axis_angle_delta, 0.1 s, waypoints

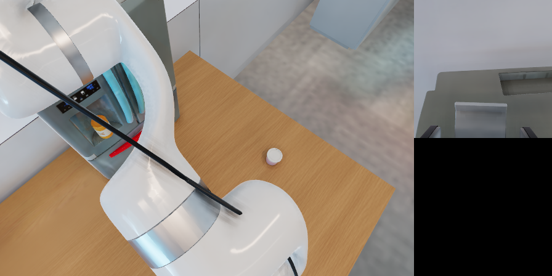R 633 -54 651, 76 -6 -65, -9 -100 0, 64. Camera 158 -2 952, 29 -33 -90, -74 -68 1

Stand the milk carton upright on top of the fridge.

position: -3.4 0.2 2.5; rotation: -0.03 -0.89 0.46 0.7; gripper: 7.2
